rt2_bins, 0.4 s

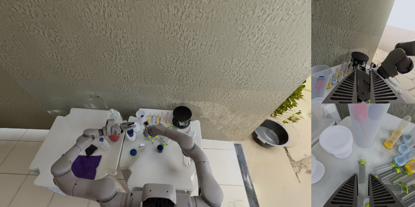R 638 142 32, 43 25 -87, 51 -86 0, 28. L 561 224 289, 43 -88 -22, -83 -47 29, 31. Camera -72 -3 1317, 64 4 -76, 4 -100 -2

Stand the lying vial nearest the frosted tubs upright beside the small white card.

0 130 129 121 128 128 128 197 128 128 128 128 128 128 186
